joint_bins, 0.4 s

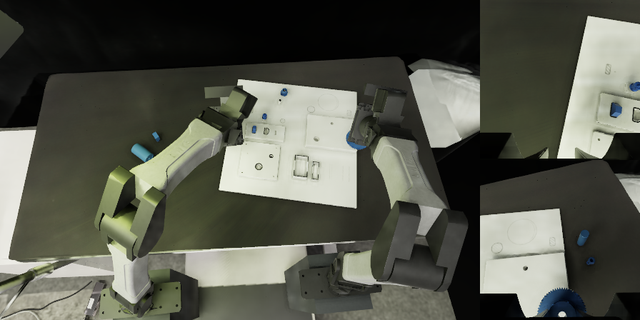R joints -16 87 57 -20 2 2, 356 -357 90, 61 -21 -77, -32 -95 0, 30. L joints -37 115 91 -38 -22 -31, 391 6 74, 57 4 -82, 0 -100 -4, 32. Camera -20 -8 877, 40 -2 -92, -9 -100 -1

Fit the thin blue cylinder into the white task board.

153 150 153 126 129 130 0 135 94 79 141 105 105 111
